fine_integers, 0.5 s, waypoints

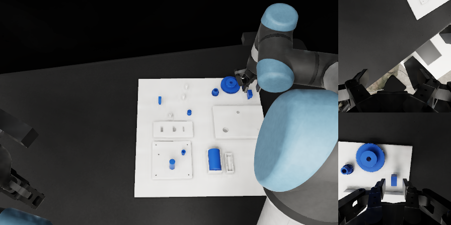R 600 -335 63, 0 0 -100, -13 -99 0, 32. L 330 249 317, 0 -2 -100, -66 -75 1, 85. Camera 116 16 900, 47 -9 -88, -20 -98 0
59978,-33531,6338,31323,-1968,70,3165,33037,24874,31659,29198,-11093,170,8495

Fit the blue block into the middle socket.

59808,-33535,3904,31342,-1942,-15,3146,33034,24875,31654,29198,-11094,168,8497
